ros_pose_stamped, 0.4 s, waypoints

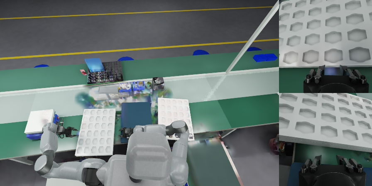R 402 191 32, 15 64 -75, 96 9 27, 42. L 369 584 58, 22 -44 -87, -97 -10 -20, 42. Camera -83 1 1450, 57 1 -82, 5 -100 3
right_pose: {position: {x: 0.4017, y: 0.1914, z: 0.0318}, orientation: {x: -0.596, y: -0.721, z: -0.317, w: 0.155}}
right_gripper: {position: 0.0420}
left_pose: {position: {x: 0.3690, y: 0.5840, z: 0.0580}, orientation: {x: 0.701, y: -0.666, z: 0.240, w: 0.086}}
left_gripper: {position: 0.0422}

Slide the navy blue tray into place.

right_pose: {position: {x: 0.4031, y: 0.1707, z: 0.0251}, orientation: {x: -0.602, y: -0.722, z: -0.307, w: 0.148}}
right_gripper: {position: 0.0411}
left_pose: {position: {x: 0.3710, y: 0.5762, z: 0.0694}, orientation: {x: 0.701, y: -0.667, z: 0.239, w: 0.084}}
left_gripper: {position: 0.0412}
